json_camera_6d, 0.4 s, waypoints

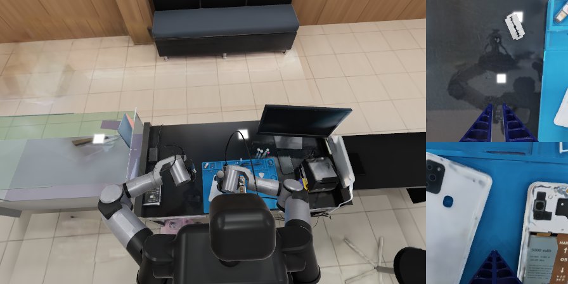R 87 274 1204, -1 32 95, 99 -12 5, 1. L -149 209 1142, 0 28 96, 100 -6 2, 14. Camera 1225, -1 -45 -89
{"right": {"position": [0.087, 0.274, 1.204], "rotation": [-0.134, -0.939, 0.315, 0.991, -0.125, 0.049], "gripper": 0.001}, "left": {"position": [-0.149, 0.209, 1.142], "rotation": [-0.059, -0.957, 0.283, 0.998, -0.055, 0.020], "gripper": 0.014}}

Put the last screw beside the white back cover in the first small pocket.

{"right": {"position": [0.163, 0.218, 1.195], "rotation": [-0.096, -0.993, 0.075, 0.995, -0.094, 0.028], "gripper": 0.000}, "left": {"position": [-0.149, 0.209, 1.142], "rotation": [-0.059, -0.957, 0.283, 0.998, -0.055, 0.020], "gripper": 0.013}}
